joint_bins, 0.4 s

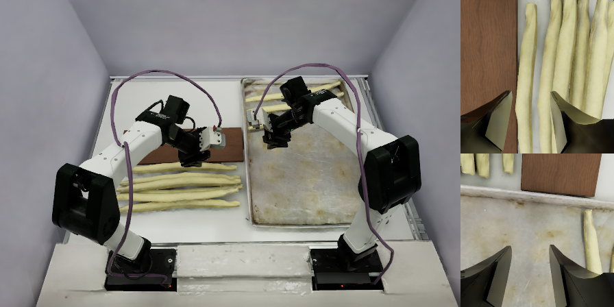R joints 22 105 86 -51 -33 -71, 356 -86 135, 5 61 -79, 98 11 15, 45. L joints -21 91 69 -47 30 61, 301 134 122, 10 -58 -81, -99 -9 -6, 46. Camera -109 45 859, 50 -1 -87, -1 -100 1

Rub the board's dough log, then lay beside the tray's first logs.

106 145 155 107 140 98 138 110 154 150 153 117 104 139
